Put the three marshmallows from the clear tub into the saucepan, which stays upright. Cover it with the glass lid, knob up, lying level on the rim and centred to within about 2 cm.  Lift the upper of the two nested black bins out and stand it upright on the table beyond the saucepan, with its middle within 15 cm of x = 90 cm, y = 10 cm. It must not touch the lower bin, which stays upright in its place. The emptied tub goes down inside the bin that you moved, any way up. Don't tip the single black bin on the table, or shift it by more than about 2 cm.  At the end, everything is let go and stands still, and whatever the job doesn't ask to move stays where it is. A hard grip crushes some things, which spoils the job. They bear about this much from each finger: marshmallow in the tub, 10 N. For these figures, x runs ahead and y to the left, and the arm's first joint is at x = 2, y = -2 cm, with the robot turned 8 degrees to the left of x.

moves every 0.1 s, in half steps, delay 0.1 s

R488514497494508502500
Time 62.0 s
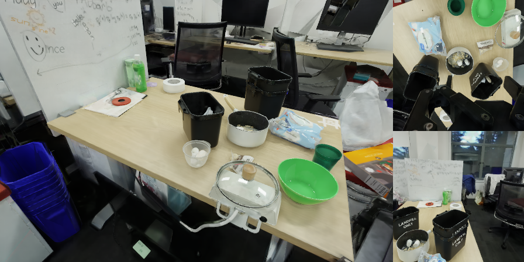C534 R586516388480598509431493428089e655448275

R476530494490518503500
R445566484478538507490
R416596477469554510490
R398618475463564512486
R390628475461570513493
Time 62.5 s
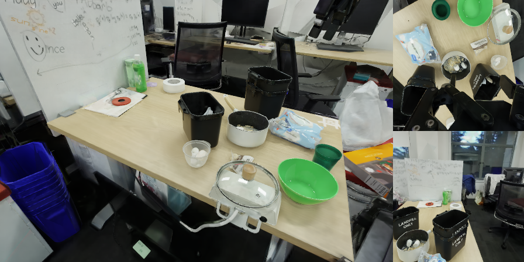C534 R579525385478598502419483443077e651448278

R388630477459574513487
R390628477459576513492
R390626477459576513487
R390626477459578513493
R390624477457578513488
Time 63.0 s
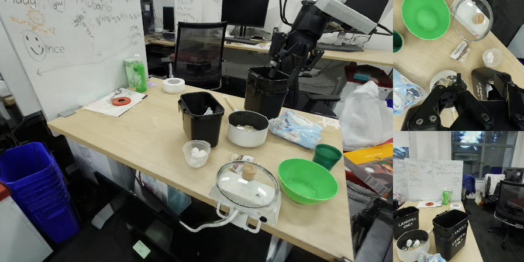C534 R558550379468594488406467491058e639448290

R392624477457578513493
R392626477457576511487
R392626479457576511492
R394624479459574511488
R393622483459574511493
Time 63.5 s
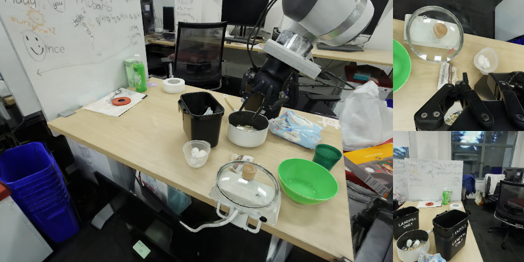C534 R538574373452586481418464545040e624453302

R399610488462568508490
R405598494466562508495
R418580501472552508493
R430564505476544508500
R446544507482532505500
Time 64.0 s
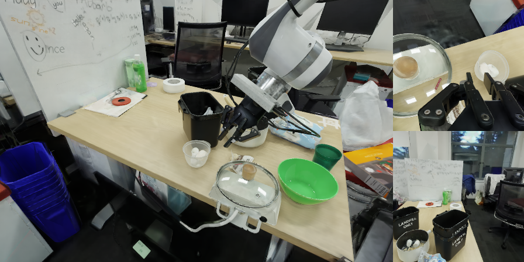C534 R523594367441579483444474579026e611461311

R459528511488524503500
R471512512494516502500
R479502511496512502500
R485498509498508502500
R489498509498508500500
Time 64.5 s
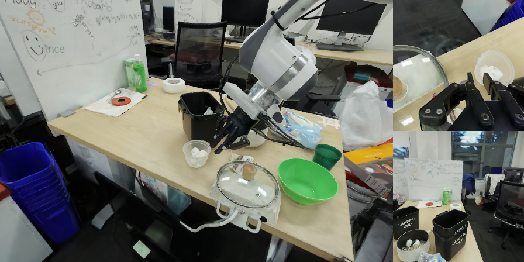C534 R518599367438577485452479585025e607465314

R488498507500506500500
R490498507
R490498505
R494500502
hold
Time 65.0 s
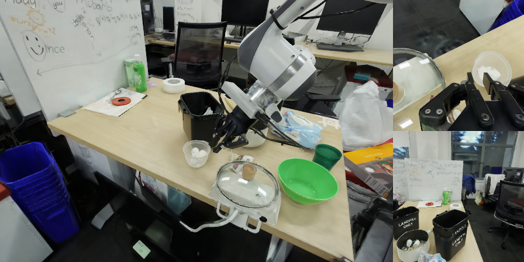C534 R517598368438577486455479587025e606465314

hold
hold
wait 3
R480518497
R459538493
R449552491
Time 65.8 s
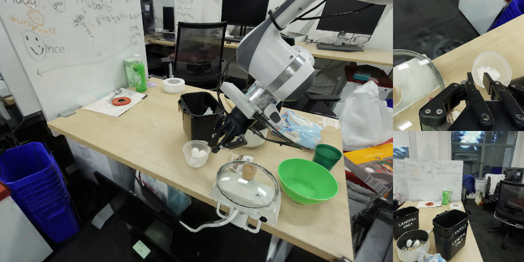C534 R516599368437577486455479587025e605466315

R447560491
R454558495
R460550501
R472532506
R484518507
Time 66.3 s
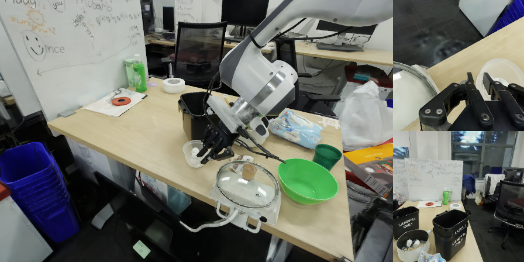C534 R507608365438577486456481588025e599473318

R493506508
R496500506
R498498504
hold
R502500502502498502475
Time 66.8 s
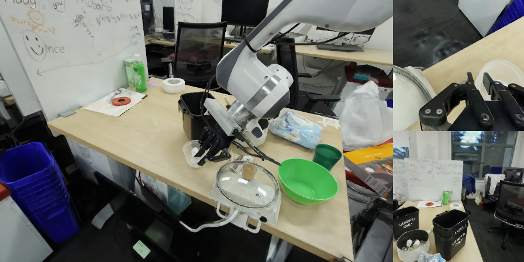C534 R506610366438577486456480587025e597475319

R502500502500498502475
R502500502500500500479
R502500502500500500489
R502500502500500500495
R502500502500500500495
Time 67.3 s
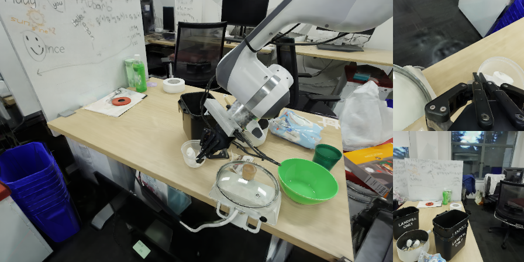C534 R506610366438577486455479587005e597475319

R502498502500500500495
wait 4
R502488494
R503476488
R512446475498490500495
R526418464498480500495
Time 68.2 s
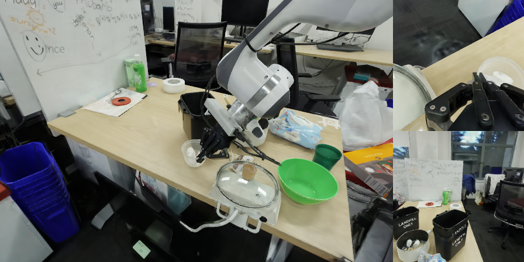C534 R506609367437577487455478587005e598474318

R541398451498468500495
R558388442496462498495
R561404446494466496495
R559424452492472497495
R547456459492484495495
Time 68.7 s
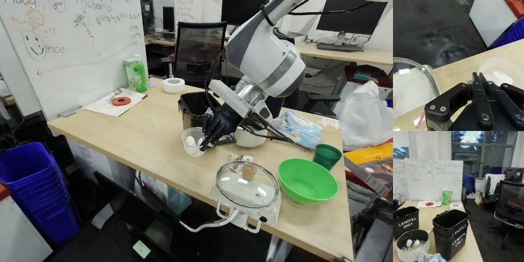C534 R509594363440576477440475576005e604466314

R536478466492490495495
R528492470494496494495
R522496475494496494495
R521494477494498494495
R519492479494498496495
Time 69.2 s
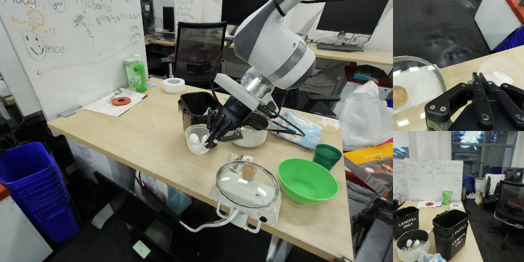C534 R512591361441576474437476574005e608463312

R517492483494498496495
R513492489
R508494495
hold
hold
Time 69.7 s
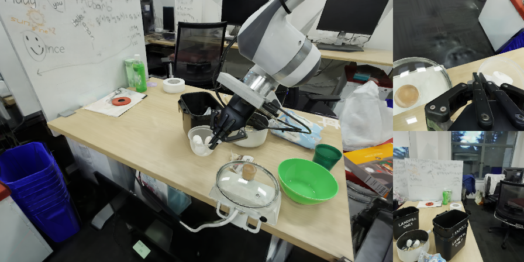C534 R514590358443577471435479573005e609462311

R498502500
R496504500
R496504500
R496504500
R496502500
R496504500
R496502500
R496502502
R498502502
R498502504
R498502504
R498502504
R498502504
R498502502
R496502502
R496502502
R496500502
R496500504
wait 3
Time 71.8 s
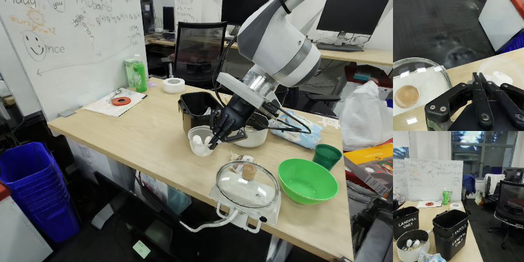C534 R514590358443577471435480573005e609462311

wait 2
R516498505502494500495
R533496510502488500495
R570492522500472500495
R602486529498456502495
R623478540498448504495
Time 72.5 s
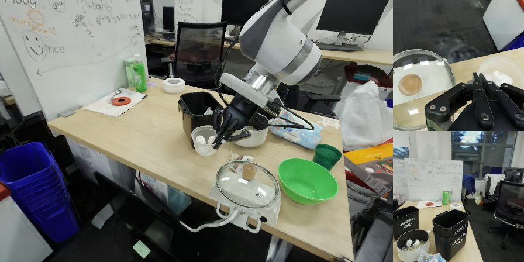C534 R519591360447578467430480568005e610462312

R633474548500444504495
R626472552502444502495
R616474555506444498495
R598476562510444493495
R589482570511444491495
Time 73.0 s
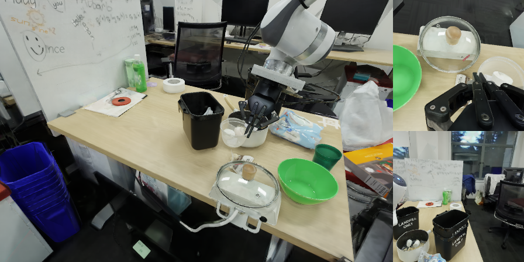C534 R544587371463580454411482541005e615462317

R576486583517446487495
R568488594521448485495
R555490609527450478495
R546488617531450476495
R534490624534452472495
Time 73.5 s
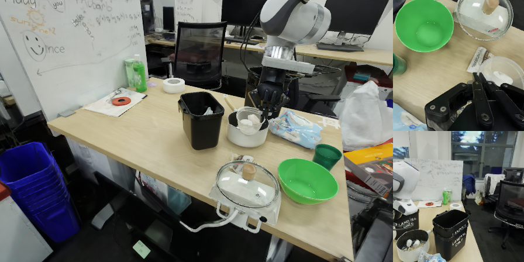C534 R560584389488590459401491509005e614465321

R526492625538454469495
R519496615540460469495
R513502609542462469495
R510508594546470471495
R507512580548476473495
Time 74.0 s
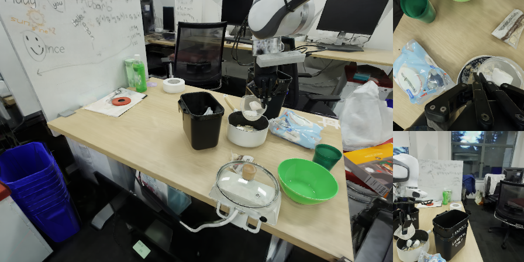C534 R566582411516598485402514485005e609470323

R503516552551484477495
R502520528551488479495
R502526506551492481495
R503528492551494483495
R505530486551496485495
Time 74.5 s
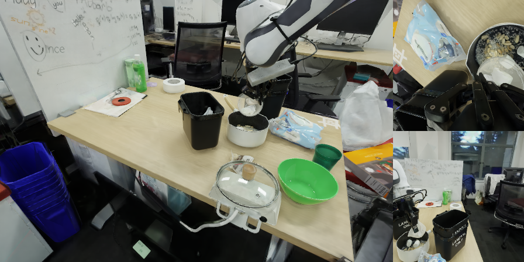C534 R566585422534592520408537486005e602471318

R505532482551496487495
R507534480549496487495
R505536480549496485495
R505534480545498485495
R503530482543498487495
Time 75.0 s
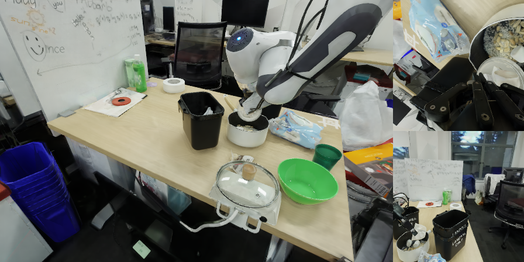C534 R566588421544574551414550501005e593473308

R503524484541498487495
R503520486539496487495
R505514486537498488495
R507512486535498486495
R511506483535500484495
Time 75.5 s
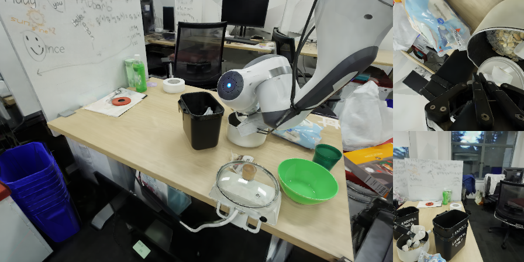C534 R565590419548553570418554515005e582480298

R513500483535500482495
R513496485537502482495
R513494487537502482495
R511492489533502484495
R510492493529500484495
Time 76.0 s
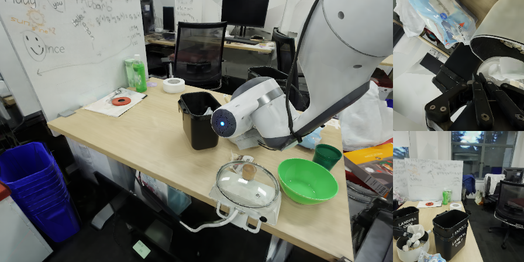C534 R565589417552531580422556529005e574489289

R508494495525500486495
R510494497519500487495
R512498497513502489495
R512502499507502492495
R512504499504502494495
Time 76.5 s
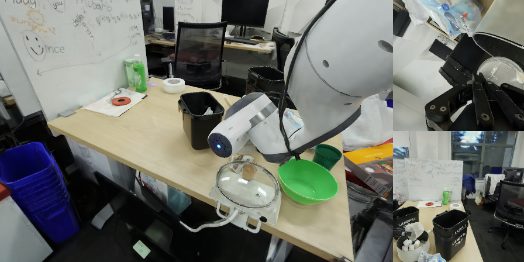C534 R564586416552515584425554537005e570497283

R514506499500502494495
R516508497498502494495
R516508495498502494495
R514510495498502496495
R512510495
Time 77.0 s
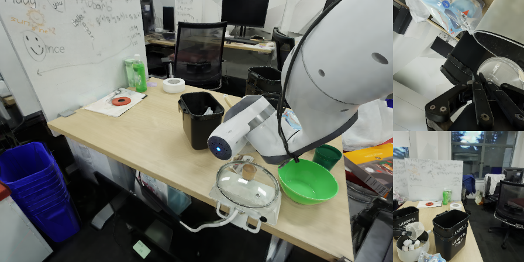C534 R564586416553512584426554539005e569498283

R510508493
R508506495
R506504496
R504502498
hold
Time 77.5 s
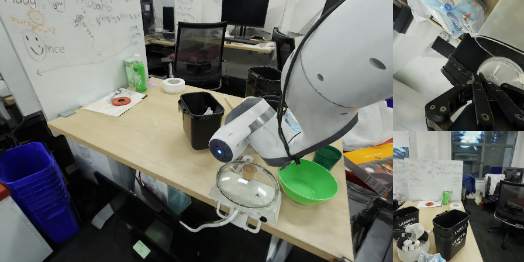C534 R565587416553512584426556539005e569499283

hold
hold
hold
hold
hold
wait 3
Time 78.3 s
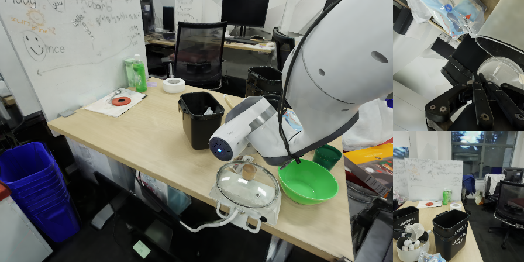C534 R565587416553513584426556538005e570498283

hold
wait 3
R500494502492500503495
R500488504484500505495
R503470510467502512495
R505458516449502521495
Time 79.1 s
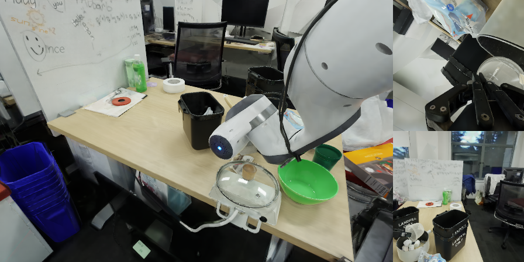C534 R566586416554515583427557537005e572495285

R507440522440506530495
R513426521438510538495
R515412521443516546495
R511406519449520547495
R505398522457526551495
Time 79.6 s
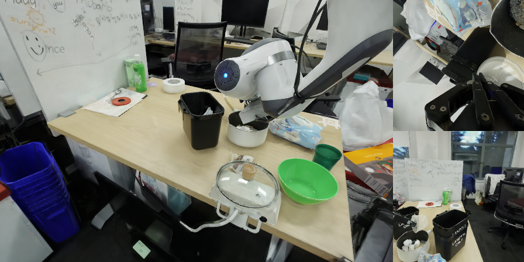C534 R569571422554547570420554525005e586475295

R500386528465532552495
R498392536471540552495
R497404542475544552495
R495432548477546550495
R493454555479548549495
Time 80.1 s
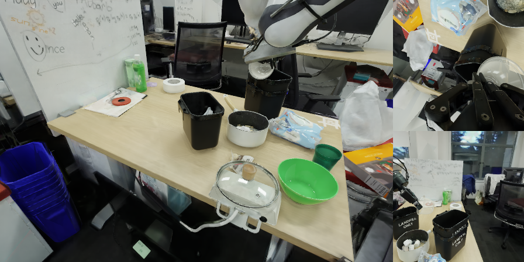C534 R573549429546576545412532536005e604462304

R490478559479550549495
R488494565479552549495
R485510571479552547495
R483522577479552547495
R481532579479550547495
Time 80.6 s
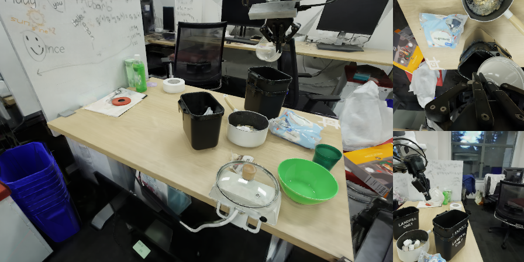C534 R578540437527594520422509562005e608465315

R479538582477552548495
R479542584477552548495
R479544585479554549495
R477544584479554547495
R477546580479552545495
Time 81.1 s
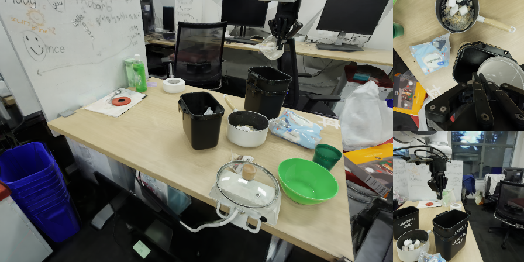C534 R582540449498600502445498583005e612474331

R474544570480546539495
R472544562484540533495
R467544548488530525495
R464542536489522517495
R463540522493514510495
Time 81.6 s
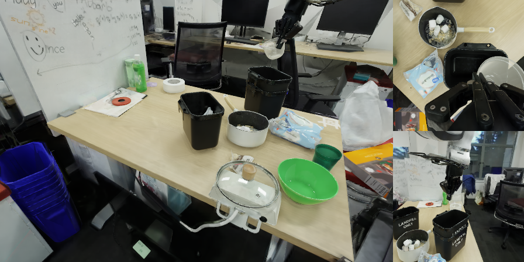C534 R584541458475597496468495595005e620483343

R463540516494508506495
R465540512494506502495
R467540510494506502495
R469540510494506502495
R471542510494506502495
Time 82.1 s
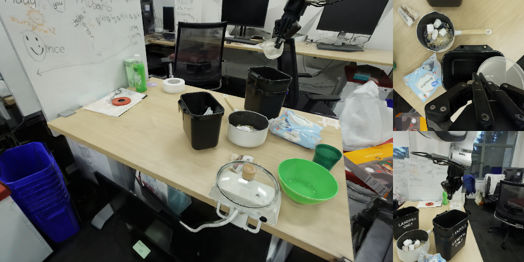C534 R582541459472596495470496595005e621485345

R477540510496504502495
R487534509
R494524506
R502510504
R504500502
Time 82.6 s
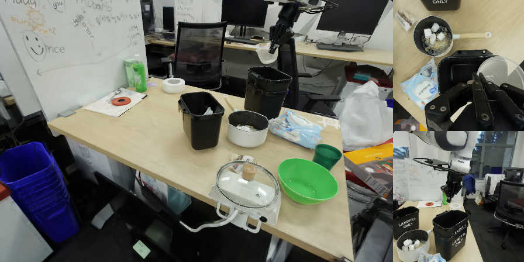C534 R579547460471595494472498596005e620490348

R502494500
R502494498
R500496496
R500498496
R500498496
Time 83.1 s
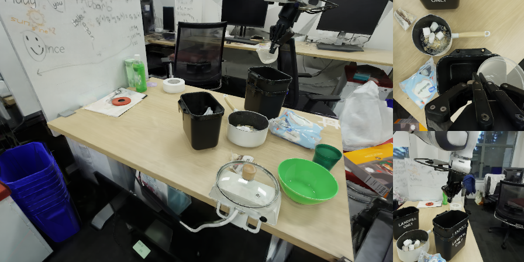C534 R579546461471595494472497596005e620490348

R500498496
R500498496
R500498496
R500498496
R500500496
R500500496
R500502496
R500502496
R500502496
R501510492498500498495
R501518488
R503538484496500496495
R507558484496500496495
R507578492
R508592499
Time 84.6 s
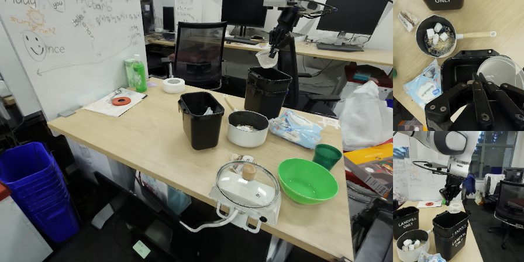C534 R579552458471595491473501596005e619489347

R508598503
R506602506
R503602508
R501602510
R499598514
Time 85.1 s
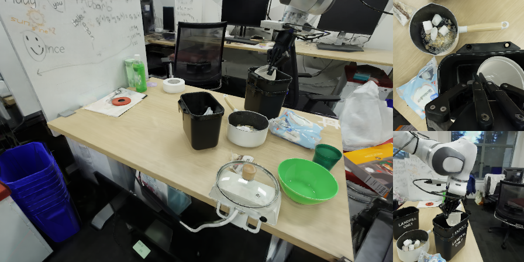C534 R580569456472596489474503596005e616490346

R499592516506496502495
R497582518506496502495
R497574520506498502495
R497558520506498502495
R497548520506498502495
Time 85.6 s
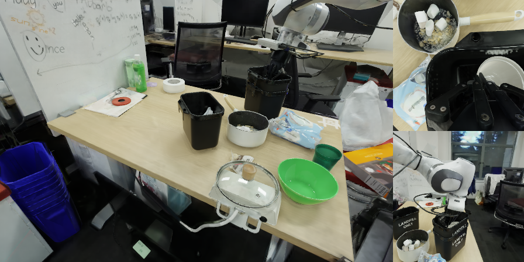C534 R580584455473596489473504596005e614493347

R497534520506498502495
R497524522506498502495
R497516522506496502495
R497512522508496501495
R497510522508496501495
